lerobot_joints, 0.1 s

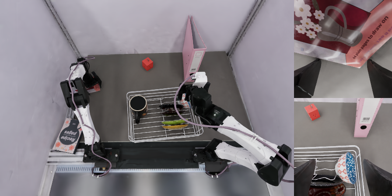R joints 42 52 43 -9 37 13, 288 -172 261, 96 7 -27, 6 -100 -4, 88. L joints 15 136 111 -57 -3 -23, 445 421 14, 11 9 -99, 62 -79 0, 87. Camera -154 16 964, 48 3 -88, 0 -100 -3
{"right_j1.pos": 42.1, "right_j2.pos": 51.7, "right_j3.pos": 43.2, "right_j4.pos": -8.8, "right_j5.pos": 36.6, "right_j6.pos": 12.5, "right_grip.pos": 100, "left_j1.pos": 14.9, "left_j2.pos": 136.2, "left_j3.pos": 111.2, "left_j4.pos": -57.0, "left_j5.pos": -2.9, "left_j6.pos": -23.1, "left_grip.pos": 100}

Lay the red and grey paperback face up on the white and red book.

{"right_j1.pos": 42.1, "right_j2.pos": 51.7, "right_j3.pos": 43.2, "right_j4.pos": -8.8, "right_j5.pos": 36.6, "right_j6.pos": 12.5, "right_grip.pos": 100, "left_j1.pos": 16.8, "left_j2.pos": 136.8, "left_j3.pos": 112.1, "left_j4.pos": -57.1, "left_j5.pos": -2.3, "left_j6.pos": -18.8, "left_grip.pos": 100}
